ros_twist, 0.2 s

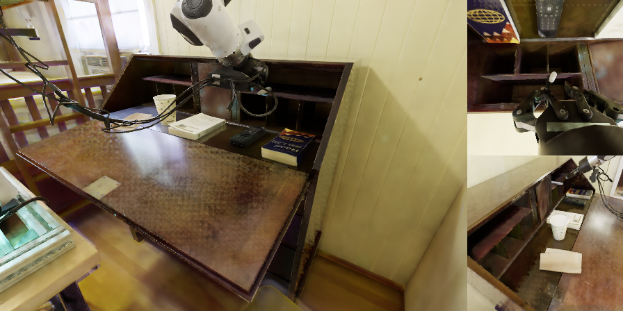R 684 -329 184, 83 1 -56, 0 100 1, 44. Camera -11 -696 307, 74 49 -46, 55 -83 0

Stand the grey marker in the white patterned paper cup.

twist: {linear: {x: 0.059, y: 0.003, z: -0.046}, angular: {x: 0.01, y: -0.15, z: 0.05}}
gripper: {position: 0.044}
